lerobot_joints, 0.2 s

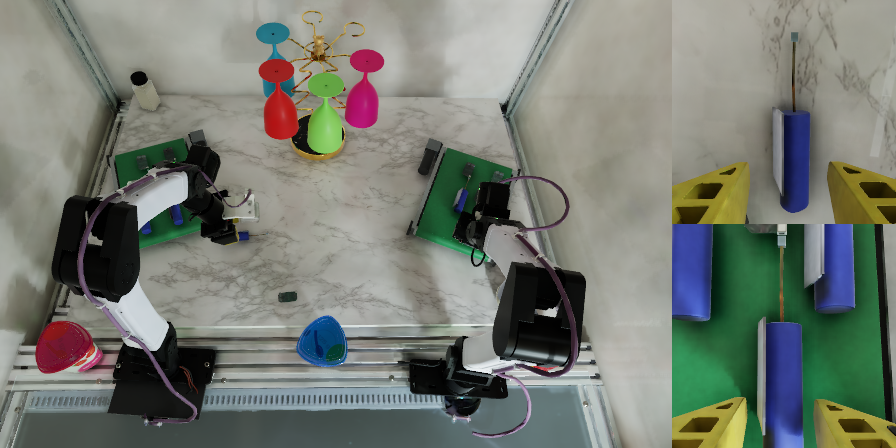R joints -6 83 42 -19 5 14, 327 -359 52, 48 -15 -87, -36 -93 -4, 34. L joints -7 98 61 -45 18 71, 308 206 47, 8 -33 -94, -99 -17 -2, 40. Camera -175 -30 946, 49 0 -87, 4 -100 3
{"right_j1.pos": -5.6, "right_j2.pos": 83.2, "right_j3.pos": 41.7, "right_j4.pos": -19.1, "right_j5.pos": 4.8, "right_j6.pos": 14.2, "right_grip.pos": 37, "left_j1.pos": -7.0, "left_j2.pos": 97.9, "left_j3.pos": 60.7, "left_j4.pos": -45.2, "left_j5.pos": 17.6, "left_j6.pos": 70.9, "left_grip.pos": 43}

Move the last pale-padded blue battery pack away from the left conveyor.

{"right_j1.pos": -5.4, "right_j2.pos": 81.1, "right_j3.pos": 44.9, "right_j4.pos": -24.9, "right_j5.pos": 4.9, "right_j6.pos": 14.2, "right_grip.pos": 36, "left_j1.pos": -6.1, "left_j2.pos": 101.7, "left_j3.pos": 58.9, "left_j4.pos": -40.7, "left_j5.pos": 17.8, "left_j6.pos": 72.4, "left_grip.pos": 43}
